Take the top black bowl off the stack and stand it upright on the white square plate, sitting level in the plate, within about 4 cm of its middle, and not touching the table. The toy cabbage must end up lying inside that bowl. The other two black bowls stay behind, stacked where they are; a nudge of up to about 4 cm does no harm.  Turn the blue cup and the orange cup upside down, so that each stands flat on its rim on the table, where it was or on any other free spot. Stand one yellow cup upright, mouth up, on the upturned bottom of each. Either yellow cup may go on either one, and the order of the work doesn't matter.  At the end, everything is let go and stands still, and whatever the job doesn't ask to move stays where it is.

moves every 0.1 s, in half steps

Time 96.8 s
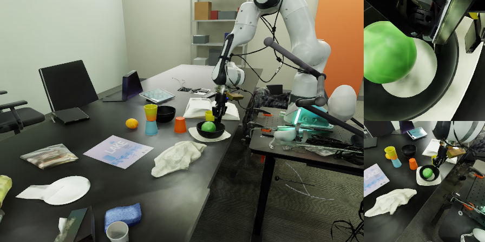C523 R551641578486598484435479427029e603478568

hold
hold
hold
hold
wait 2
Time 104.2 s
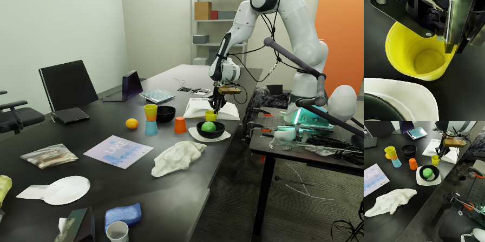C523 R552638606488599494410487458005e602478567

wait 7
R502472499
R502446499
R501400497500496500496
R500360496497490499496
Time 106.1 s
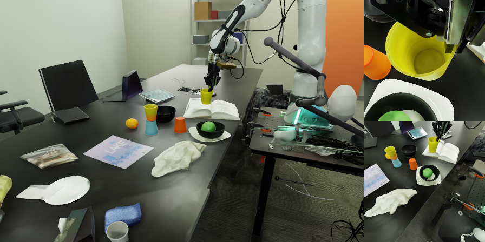C523 R541599602488599491426485435005e619461550

R427456479499464494496
R421470482501464493496
R417480486501464493496
R440490497501474493496
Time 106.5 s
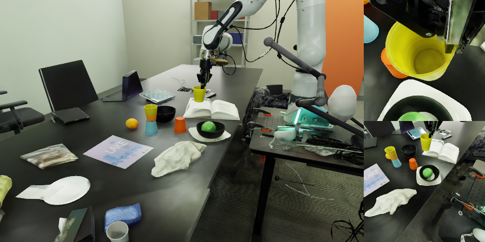C523 R529594596489599489437485424005e616462549

R438498498501472493496
R434500498501470493496
R420498493501466493496
R439498499503474492496
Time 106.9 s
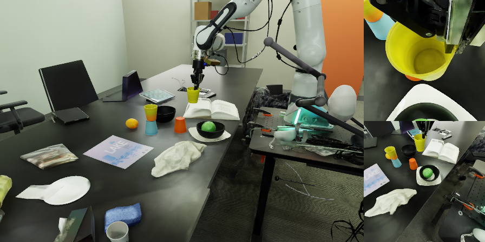C523 R518595593490599488448484416005e610465550

R434500498503472492496
R431504497503470492496
R424504496503466492496
R417516495503460492496
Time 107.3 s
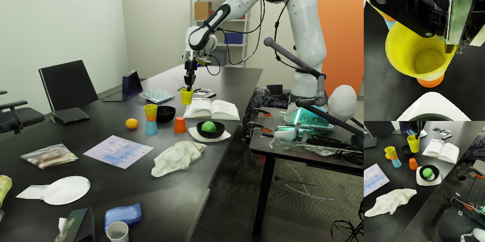C523 R508596589492599487461485409005e604470551

R415528496504456494496
R435528504504464494496
R456548511504466494496
R475558517503468492496
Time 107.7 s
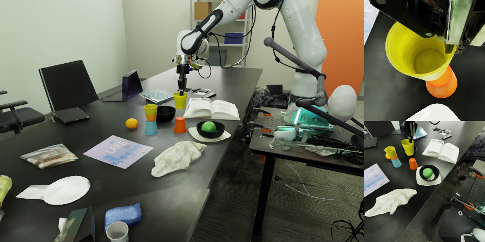C523 R498601586494599485478485404005e596476554

R486562521503470492496
R491546522504478494496
R493538521504484494496
R494528523504490496496
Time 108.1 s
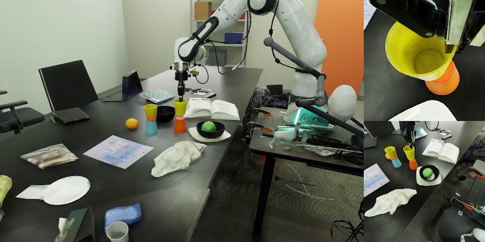C523 R497610586498599484488484402005e591481556

R494524523505492497496
R494520523505494497496
R497518524505496497496
R497516524506496499496
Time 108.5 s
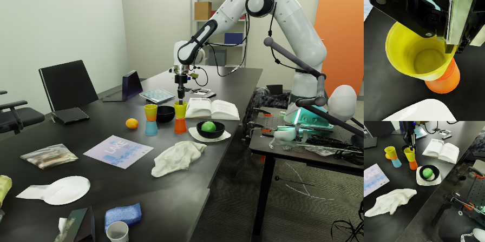C523 R497614586499599484489484402005e589484556

R495516525506496499496
R496516522506496499496
R496512522505496497496
R496506522505498497496
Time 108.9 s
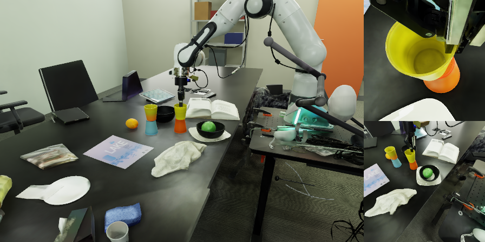C523 R497617586499599484490484402005e588485557

R496500522
R496498522
R497498521
R497498521
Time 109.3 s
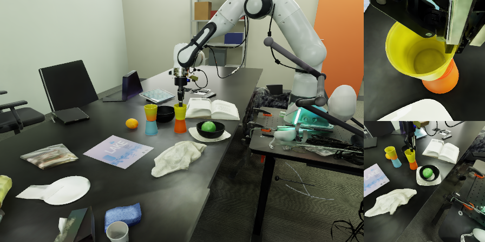C523 R497617586499599485491485402005e588485557

R498498519
R500500513
R501500506
hold
